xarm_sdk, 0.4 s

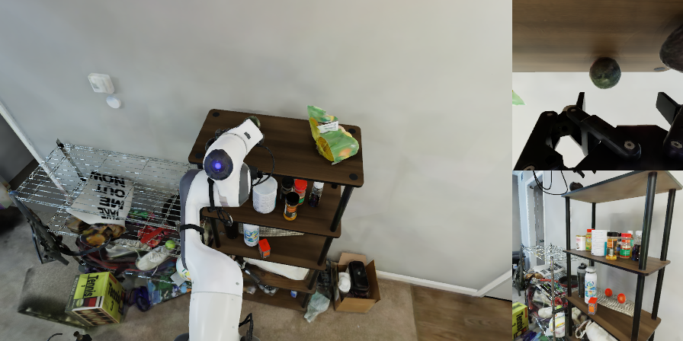R 691 137 789, 87 8 -49, -8 100 1, 88. Camera -20 -75 1469, 63 15 -76, 23 -97 0
arm.set_servo_cartesian([691.5, 136.6, 789.5, 178.6, 60.4, -176.4])
arm.set_gripper_position(850)

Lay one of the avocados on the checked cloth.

arm.set_servo_cartesian([721.6, 125.5, 776.7, 179.3, 57.6, -175.2])
